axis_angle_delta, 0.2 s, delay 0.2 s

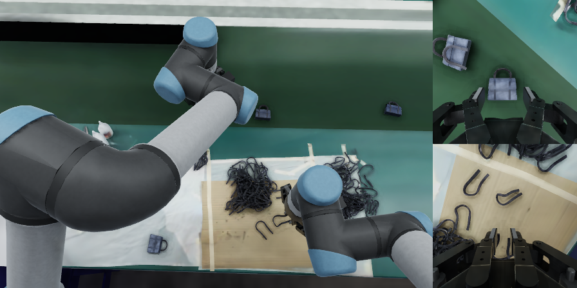R 314 -122 49, 0 0 -100, -91 -42 0, 18. L 659 117 37, -1 1 -100, -64 77 2, 54. Camera 121 65 988, 38 1 -93, 3 -100 0

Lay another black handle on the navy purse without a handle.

right position: 0.2 0.0 3.0; rotation: 0.18 -0.98 0.00 0.2; gripper: 0.0
left position: 0.2 -0.1 3.0; rotation: -0.48 -0.88 0.00 0.8; gripper: 6.0
